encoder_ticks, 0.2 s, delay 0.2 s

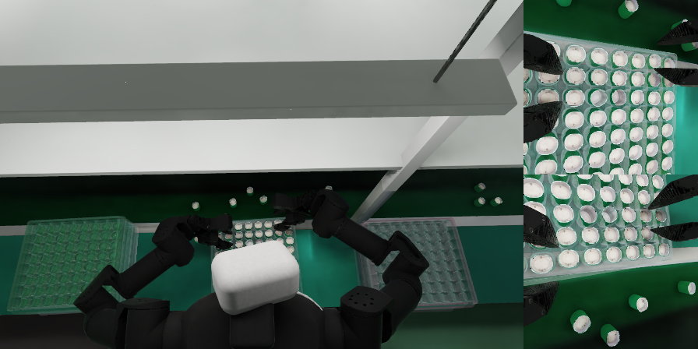R joints -38 -45 59 -111 -9 47 51, 396 -81 69, 3 50 -87, 100 -7 0, 44. L joints -15 47 -41 -127 -9 54 -61, 326 95 73, 2 -50 -87, -100 -6 1, 34. Camera 21 -14 1334, 41 -1 -91, -2 -100 0
1612,1533,2714,785,1942,2580,2633,44,1882,2582,1580,602,1944,2661,1351,34

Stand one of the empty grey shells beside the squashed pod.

1571,1629,2699,892,1940,2625,2616,46,1835,2500,1497,602,1897,2738,1358,33
